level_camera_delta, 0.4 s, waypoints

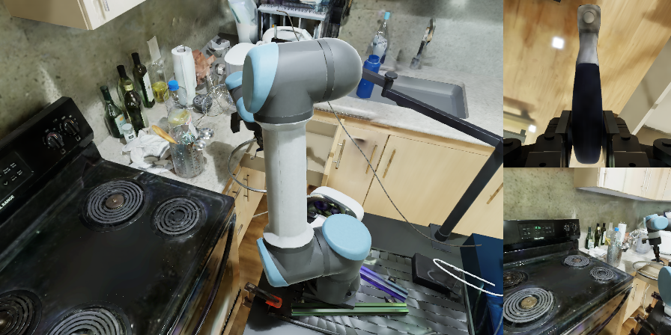R 56 814 922, 37 93 -5, -2 6 100, 18. Camera 1109, 0 71 71, 100 0 0

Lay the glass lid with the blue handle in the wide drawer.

R586522561499501500482
